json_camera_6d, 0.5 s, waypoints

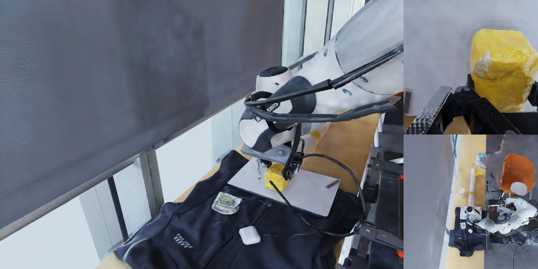R 240 119 808, 22 78 59, -80 -19 56, 59. Camera 514, -7 -91 -41
{"arm": {"position": [0.240, 0.119, 0.808], "rotation": [-0.552, 0.595, -0.584, -0.804, -0.194, 0.562], "gripper": 0.059}}

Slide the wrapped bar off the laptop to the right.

{"arm": {"position": [0.349, 0.033, 0.927], "rotation": [-0.473, 0.607, -0.639, -0.858, -0.151, 0.492], "gripper": 0.018}}
